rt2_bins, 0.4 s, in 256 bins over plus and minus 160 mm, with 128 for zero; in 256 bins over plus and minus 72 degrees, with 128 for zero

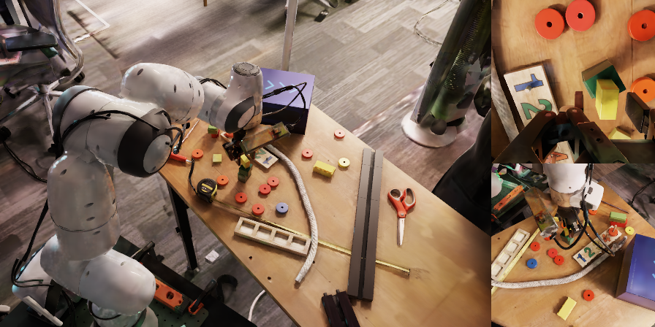R 551 32 87, -1 -1 -100, -92 38 1, 42. Camera -150 -483 1135, 51 37 -78, 59 -81 0

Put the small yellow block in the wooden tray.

0 128 128 128 128 128 128 124
